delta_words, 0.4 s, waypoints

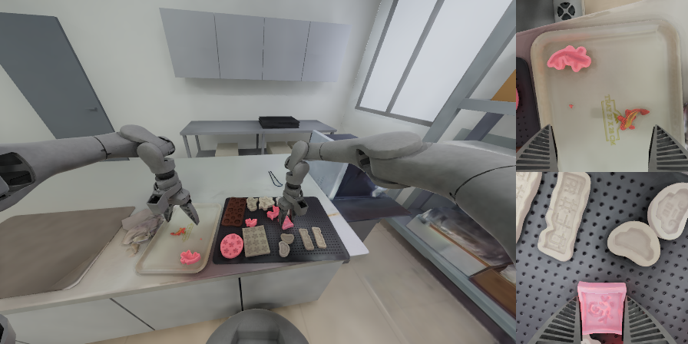R 163 622 497, 0 100 0, -92 0 -39, 53. L -315 528 419, 0 100 0, -100 0 10, 119. Base. Camera 644, 1 54 84, 100 -3 0

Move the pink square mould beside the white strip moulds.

R right 1 up 1 away 4 tipaway 0 close 5 L right 0
